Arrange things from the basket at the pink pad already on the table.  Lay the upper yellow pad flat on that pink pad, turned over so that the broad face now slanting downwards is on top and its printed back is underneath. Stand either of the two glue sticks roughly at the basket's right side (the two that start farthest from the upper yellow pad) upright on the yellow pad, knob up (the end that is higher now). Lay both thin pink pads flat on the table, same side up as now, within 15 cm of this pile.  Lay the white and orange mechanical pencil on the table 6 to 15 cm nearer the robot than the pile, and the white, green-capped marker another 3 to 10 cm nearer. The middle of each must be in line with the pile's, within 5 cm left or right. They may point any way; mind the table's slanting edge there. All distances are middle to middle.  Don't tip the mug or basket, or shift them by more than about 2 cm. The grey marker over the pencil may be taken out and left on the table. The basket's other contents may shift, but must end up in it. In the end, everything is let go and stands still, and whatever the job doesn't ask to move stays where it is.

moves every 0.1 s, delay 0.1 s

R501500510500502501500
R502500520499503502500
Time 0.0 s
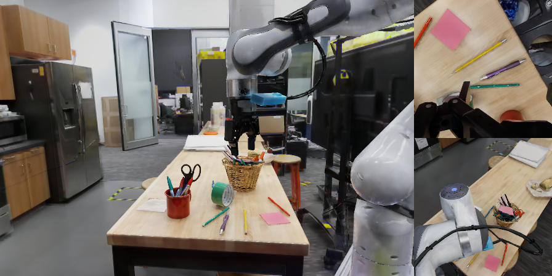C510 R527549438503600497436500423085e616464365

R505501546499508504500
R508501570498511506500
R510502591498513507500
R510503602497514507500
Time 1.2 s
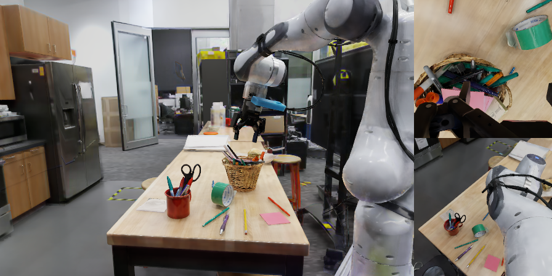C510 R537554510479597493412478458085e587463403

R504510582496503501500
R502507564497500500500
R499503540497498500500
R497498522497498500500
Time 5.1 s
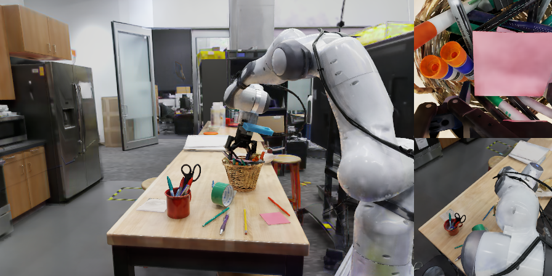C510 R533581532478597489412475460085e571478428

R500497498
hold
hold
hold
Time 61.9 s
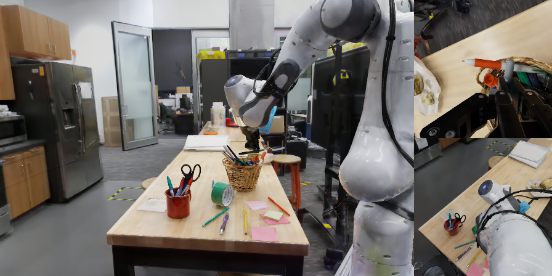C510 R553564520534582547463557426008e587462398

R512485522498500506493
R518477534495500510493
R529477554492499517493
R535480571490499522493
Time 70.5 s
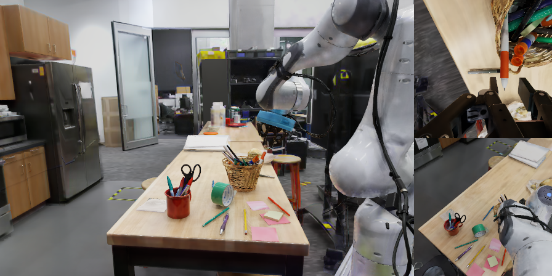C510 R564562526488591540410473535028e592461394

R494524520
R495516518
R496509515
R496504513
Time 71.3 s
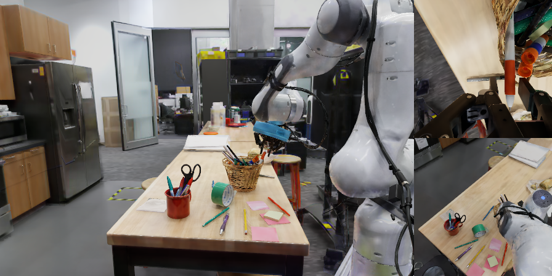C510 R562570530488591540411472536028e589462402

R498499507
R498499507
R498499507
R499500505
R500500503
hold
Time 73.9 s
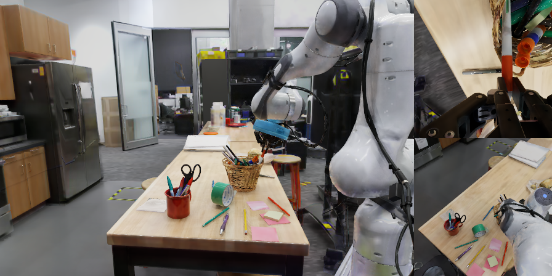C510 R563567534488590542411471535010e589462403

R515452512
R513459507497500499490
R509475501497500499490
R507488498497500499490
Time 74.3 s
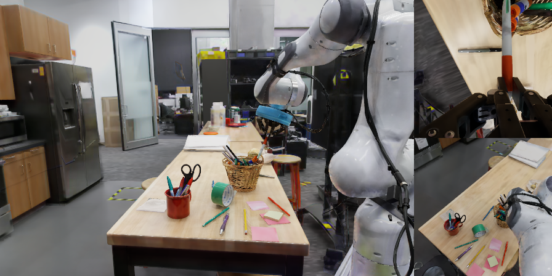C510 R565552539487589544411470535010e591462400

R506496497496500498490
R506500496496500498490
R506499497497500498490
R506499497497500498490
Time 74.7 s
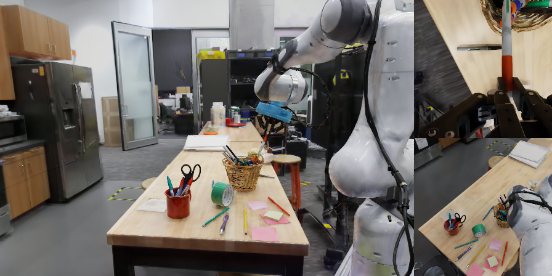C510 R565552539487589543411470535010e591462400

R506499498498500498490
R505499499
R503499499
hold
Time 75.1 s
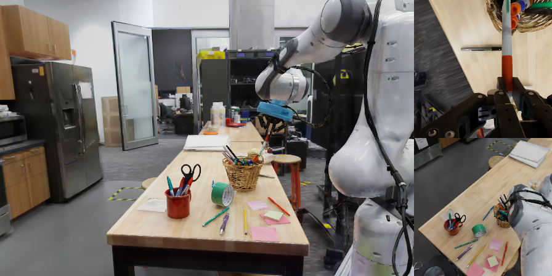C510 R567552538488590541411472535010e591462400

hold
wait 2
R497498495
R496497490
R491495475497501502491
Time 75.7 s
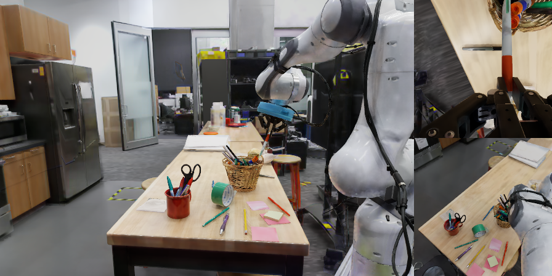C510 R567551538488590541410473535010e591462399

R487494460494502503491
R484499439490504505491
R484504424486505507491
R486516413483507508491
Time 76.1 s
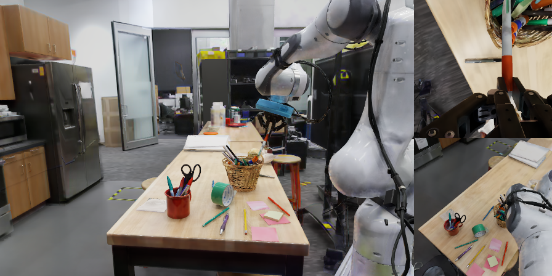C510 R564550526487594532412474540010e593460392

R489524407481508509491
R491534407480509510491
R493540408479509510491
R496546411479509510491
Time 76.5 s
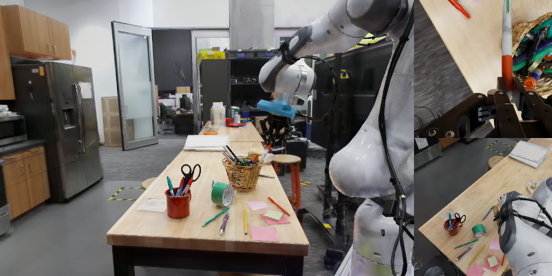C510 R563559501483598513417479552010e597460381

R498548414479509510491
R502551417479510509491
R504552419479510509491
R507553422479510508491
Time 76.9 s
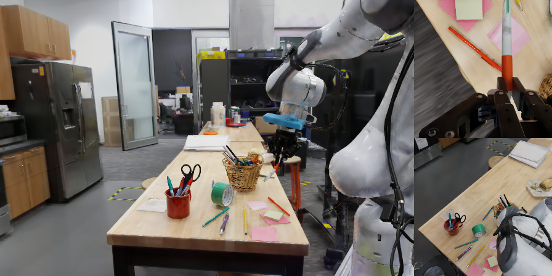C510 R565572480479598494422487561010e599460376

R510554425479510508491
R513553431482509507491
R516551437485508506491
R514542452490506505491
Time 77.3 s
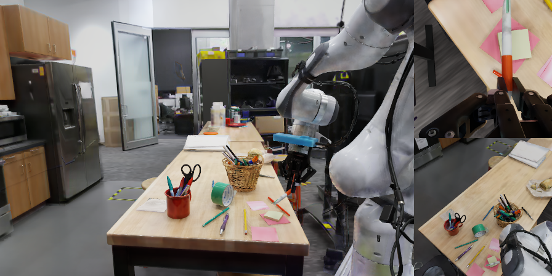C510 R571588458474593475428499569010e601460375

R511533467495504504491
R505520484500503504491
R501512496502502504491
R499508503504502503491
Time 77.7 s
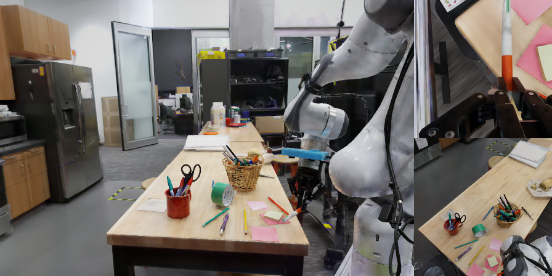C510 R575596445472590467430505571010e602460375

R498506505504502503491
R498506505504501503491
R498506505504501503491
R499505503503501503491
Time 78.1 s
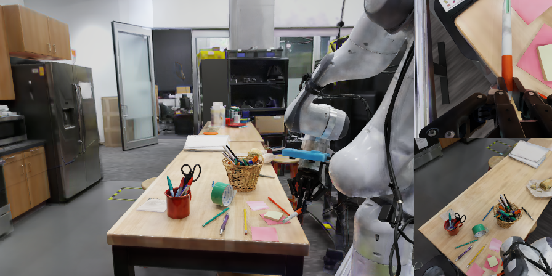C510 R574597446471590469430503572010e602460375

R500504502
R500502501
hold
hold
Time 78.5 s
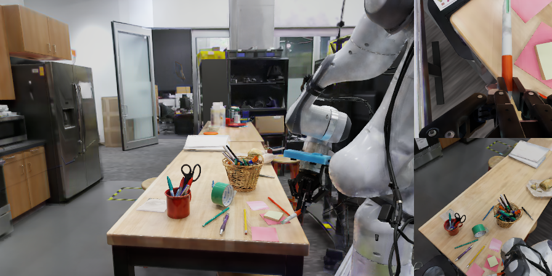C510 R574598447469590470431500572010e602460375

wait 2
R500504501
R500508501
R500514501
R499519501500499499491
R499518500
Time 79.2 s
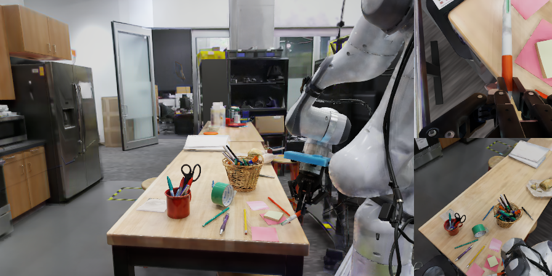C510 R575600447469590471431500573010e601460377

R498514500
R496508500
R495504500
R495501501500499500514
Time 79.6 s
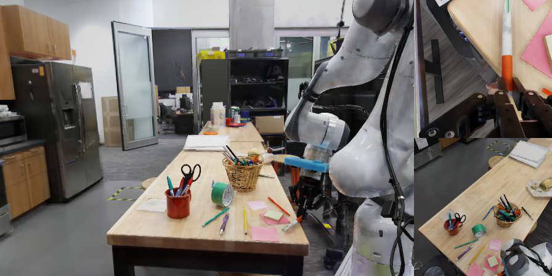C510 R575604447470591471431500572010e600460382

R495499501500499500506
R495499501500499500506
R495499501
R496499501
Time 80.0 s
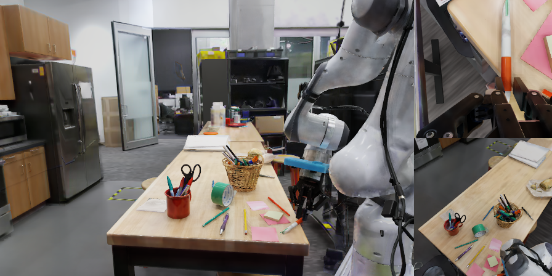C510 R575604447470591470431500572015e600460382

R497499501
R499499502
hold
hold
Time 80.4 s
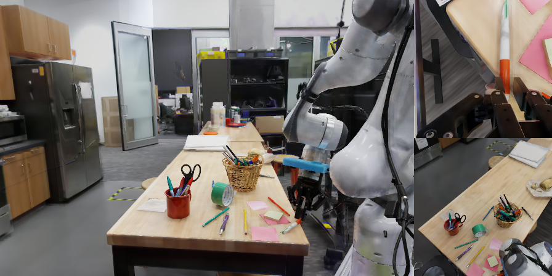C510 R574604447470591470430500571015e600460383

hold
hold
hold
hold
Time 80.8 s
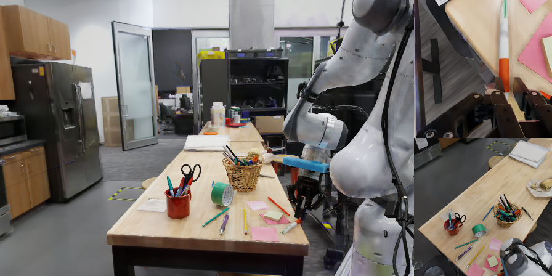C510 R574604447470591471430500571015e600460383

hold
hold
R500500499499500500513
R500500499499500500513
R500500499499500500510
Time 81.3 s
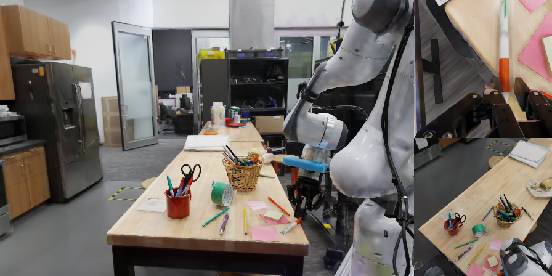C510 R574604447470591470430500572027e600460383

hold
hold
hold
hold
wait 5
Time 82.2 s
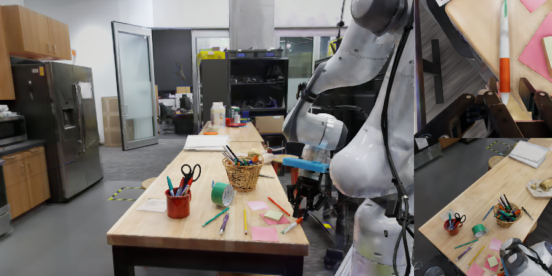C510 R574604447470591470430501572029e600460383

hold
hold
hold
R500499500500500500472
R500499500500500500472
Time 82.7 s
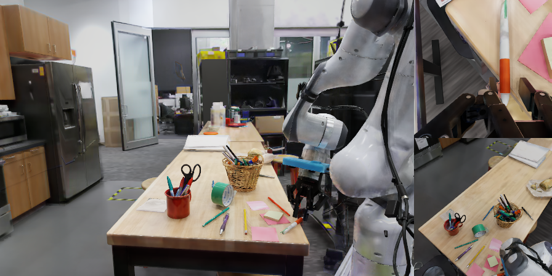C510 R574604447470590470430501572025e600460383

R500500500500500500475
R500500500500500500484
R500500500500500500491
R500500500500500500491
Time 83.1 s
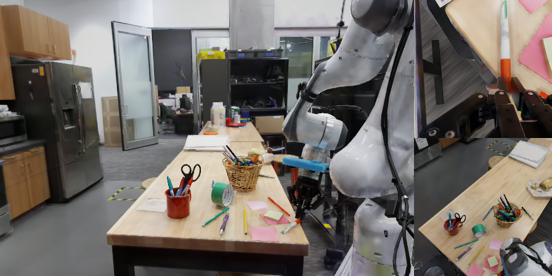C510 R574604447470590470430501572009e600460383

R500500500500500500491
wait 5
R499500501
R498500501
R497500501
R497500501
R498500501
R498500501500500500519
R499500501500500500519
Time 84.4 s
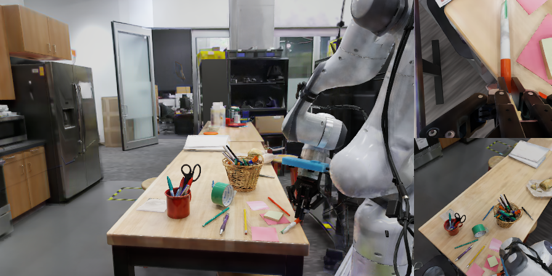C510 R574604447470590470430501572010e600460383

R499501500500500500519
R499501500500500500509
hold
hold
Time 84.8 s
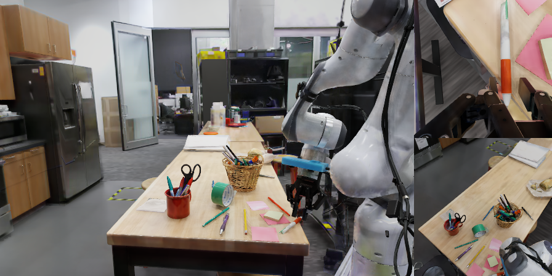C510 R573604447470590470430501572028e600460383

hold
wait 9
R501496501501500500506
R501492501501500500506
R499480506
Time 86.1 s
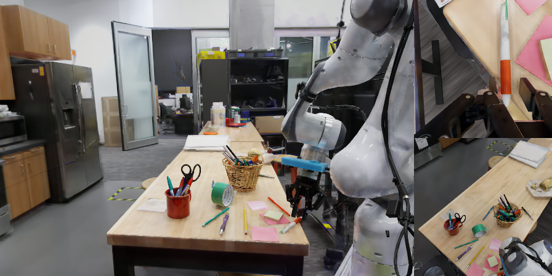C510 R573604447470590470430501572032e600460383

R498468511502501500500
R495458528505501501500
R493452544509502501500
R491451559514503502500
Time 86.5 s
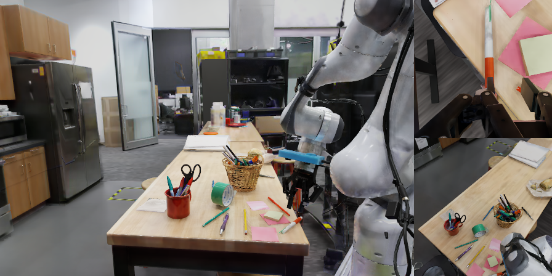C510 R570595456468591474431496572034e600460381

R489453568517504502500
R486454573519504503500
R484456577521505504500
R482459579522505504500
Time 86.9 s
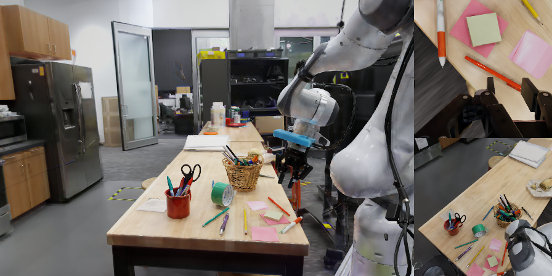C510 R567583474465593490434483573034e601460379

R483461580522505504500
R484465583522504504500
R485469585521503503500
R487476586517502502500
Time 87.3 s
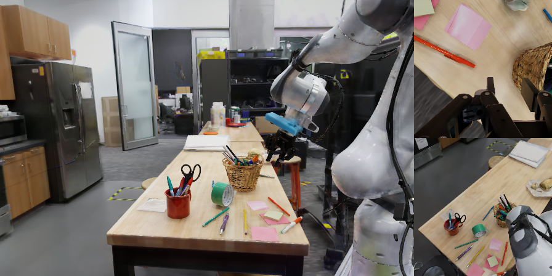C510 R559568500459590516441461571034e599460384

R488482586514501501500
R492491573509500500500
R496498560506499499500
R501503540504499498500
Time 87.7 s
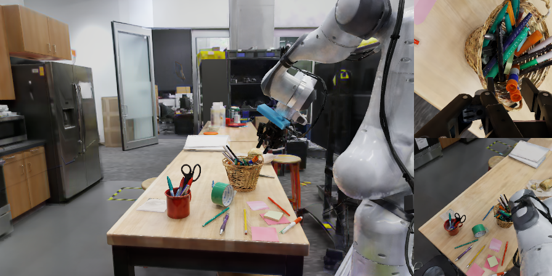C510 R554563520457587525444453568034e594461394

R504503524503499498500
R506501513502499498500
R507499507
R507498505
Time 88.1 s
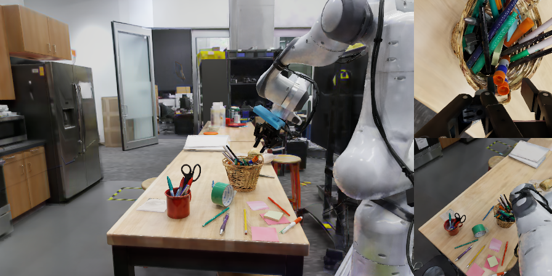C510 R554564525458587526443453568034e591462400

R508498503
R507499503
R505500501
R502500500
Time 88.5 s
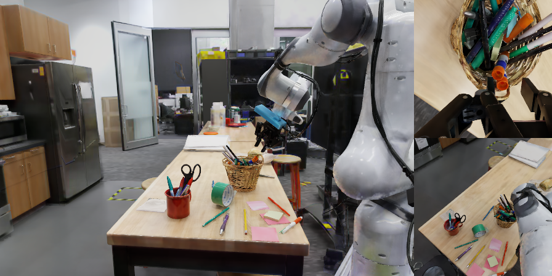C510 R555563526459587527443452567034e591462400

hold
hold
hold
hold
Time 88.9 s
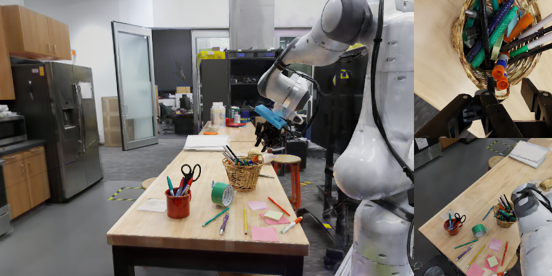C510 R555563526459587527442452566034e591462401

hold
R499506502
R496512503501500500500
R490523506501500501500
R485533509502500502500
R484536509
R486534510
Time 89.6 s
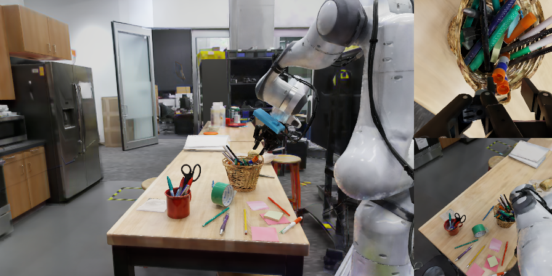C510 R553568527458586528442451565034e589463403

R488526509
R490518509
R492510508
R494506507
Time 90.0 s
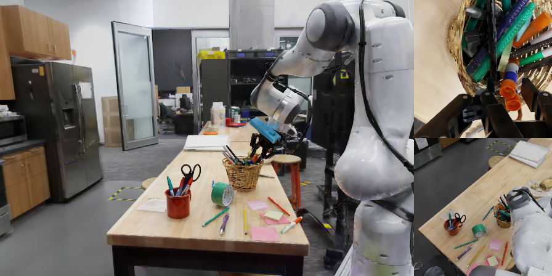C510 R550576529458586528442451565034e586465409

R496505505
R497505504
R498505504
R498504504
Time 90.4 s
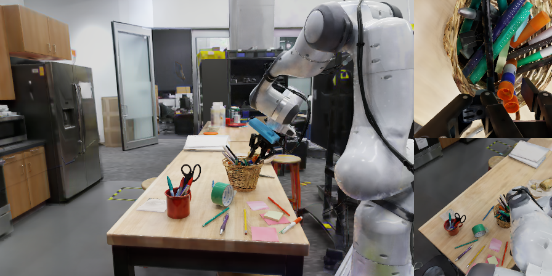C510 R549576529458586528442451565034e585465410

R498504503
R498504503
R499503502
R500501502
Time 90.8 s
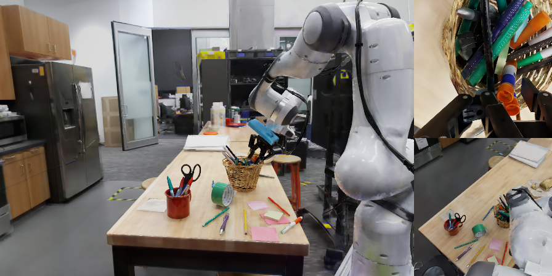C510 R549578530458586528442450565034e585465410

R501499501
R502498501
R502497500
R502498500
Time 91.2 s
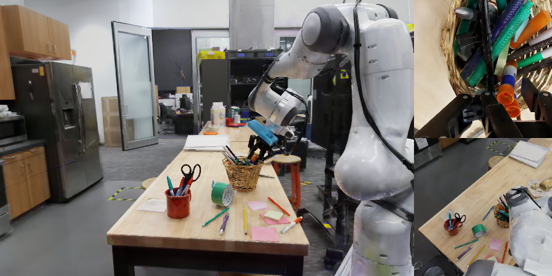C510 R548578530458586528443450565034e584466411

R502498500
R501498499
R501499498
R500499498
